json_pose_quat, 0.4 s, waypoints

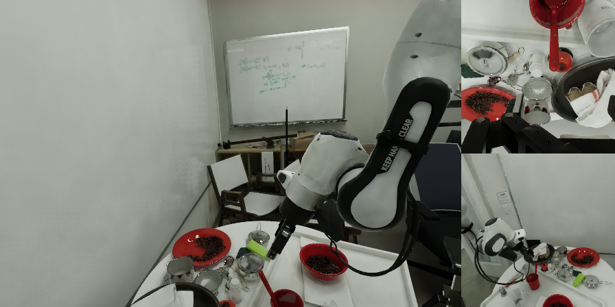R 607 83 260, 43 6 -90, -14 99 0, 84. Camera 403 565 661, 54 -80 -25, -84 -54 -7
{"arm": {"position": [0.607, 0.083, 0.260], "rotation": [0.220, -0.067, 0.973, 0.018], "gripper": 0.084}}

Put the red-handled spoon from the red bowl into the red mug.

{"arm": {"position": [0.608, 0.083, 0.260], "rotation": [0.213, -0.063, 0.975, 0.015]}}
